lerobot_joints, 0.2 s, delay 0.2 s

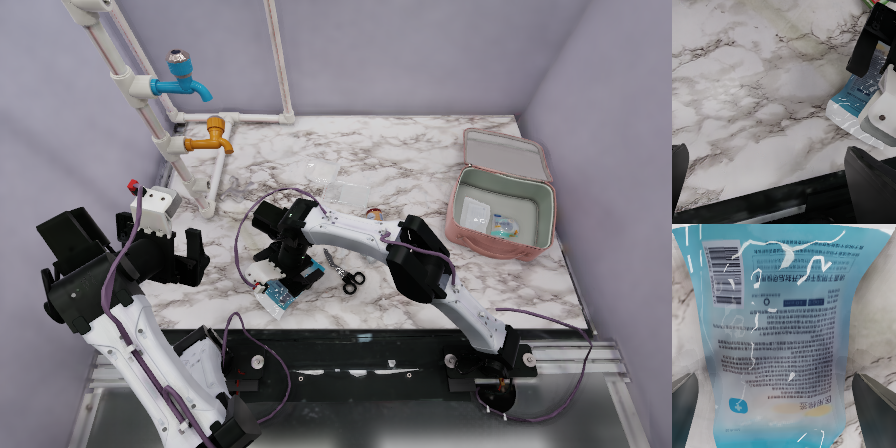R joints 61 140 120 -63 -23 -74, 204 146 25, -30 29 -91, 69 73 0, 89. L joints 38 43 66 -77 39 41, 161 326 264, 74 -20 -64, -26 -97 0, 89. Camera -110 44 852, 49 -1 -87, -1 -100 0
{"right_j1.pos": 61.2, "right_j2.pos": 140.1, "right_j3.pos": 119.5, "right_j4.pos": -62.6, "right_j5.pos": -22.5, "right_j6.pos": -74.0, "right_grip.pos": 100, "left_j1.pos": 38.5, "left_j2.pos": 43.3, "left_j3.pos": 66.4, "left_j4.pos": -77.1, "left_j5.pos": 39.0, "left_j6.pos": 40.6, "left_grip.pos": 100}

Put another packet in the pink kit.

{"right_j1.pos": 61.2, "right_j2.pos": 141.0, "right_j3.pos": 117.4, "right_j4.pos": -60.0, "right_j5.pos": -23.1, "right_j6.pos": -74.6, "right_grip.pos": 100, "left_j1.pos": 38.5, "left_j2.pos": 43.3, "left_j3.pos": 66.4, "left_j4.pos": -77.1, "left_j5.pos": 39.0, "left_j6.pos": 40.6, "left_grip.pos": 100}
